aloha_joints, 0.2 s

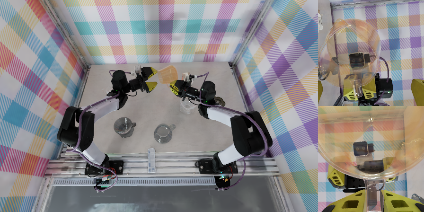R joints 17 90 42 52 -47 95, 365 -64 244, 44 90 4, -1 5 -100, 14. L joints -21 97 58 39 47 -86, 396 23 268, 38 -92 0, -7 -3 100, 93. Camera -108 1 854, 50 1 -87, -1 -100 -1
[-0.365, 1.689, 1.015, 0.686, 0.820, -1.501, 1.00, 0.303, 1.573, 0.738, 0.902, -0.825, 1.655, 0.15]

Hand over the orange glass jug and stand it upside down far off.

[-0.406, 1.643, 1.010, 0.444, 0.750, -1.337, 1.00, 0.272, 1.614, 0.847, 0.759, -0.761, 1.487, 0.00]
